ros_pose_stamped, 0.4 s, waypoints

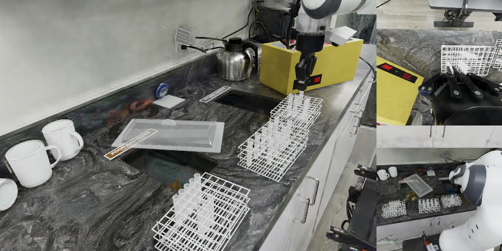R 444 -114 93, -1 1 -100, -15 99 1, 12. Camera 105 671 414, 66 -57 -49, -68 -73 -7
pose: {position: {x: 0.4442, y: -0.1145, z: 0.0928}, orientation: {x: 0.073, y: -0.997, z: -0.005, w: 0.003}}
gripper: {position: 0.0117}

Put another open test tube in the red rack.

pose: {position: {x: 0.4429, y: -0.1201, z: 0.1888}, orientation: {x: 0.071, y: -0.997, z: 0.000, w: 0.001}}
gripper: {position: 0.0000}
